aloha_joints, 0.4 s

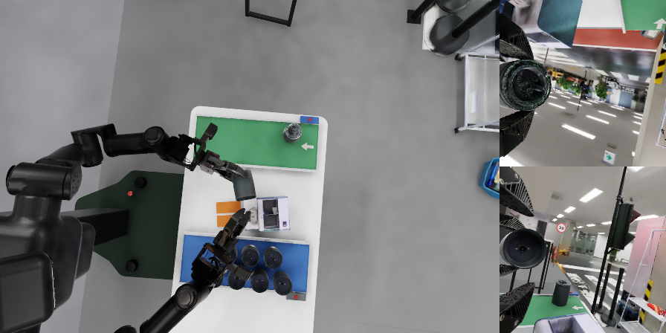R joints -44 -16 56 -85 -118 13 -4, 540 208 287, 46 89 -3, 18 -13 -97, 94. L joints 12 20 20 -114 135 22 22, 524 288 269, 94 -33 -4, 12 21 97, 69. Camera 542 259 1283, -2 8 -100, 99 11 -1
[0.204, 0.353, 0.342, -1.988, 2.349, 0.392, 0.382, 0.73, -0.765, -0.275, 0.976, -1.483, -2.055, 0.226, -0.077, 1.00]

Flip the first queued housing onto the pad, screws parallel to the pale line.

[0.221, 0.368, 0.329, -2.011, 2.352, 0.374, 0.376, 0.30, -0.774, -0.265, 0.983, -1.472, -2.054, 0.222, -0.076, 1.00]
